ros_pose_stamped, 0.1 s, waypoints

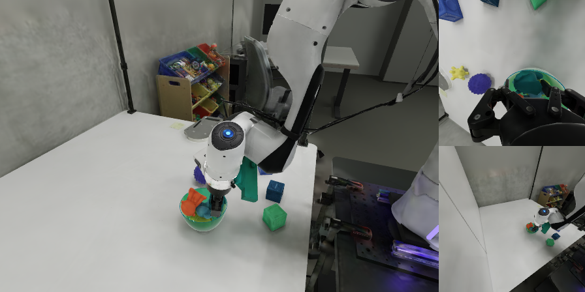R 554 57 82, 20 -32 -93, -23 90 -36, 75. Camera 355 572 641, 29 -79 -53, -94 -35 0
pose: {position: {x: 0.5542, y: 0.0571, z: 0.0818}, orientation: {x: -0.135, y: 0.972, z: -0.175, w: 0.078}}
gripper: {position: 0.0747}

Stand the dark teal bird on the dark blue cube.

pose: {position: {x: 0.5534, y: 0.0574, z: 0.0822}, orientation: {x: -0.134, y: 0.973, z: -0.170, w: 0.080}}
gripper: {position: 0.0749}
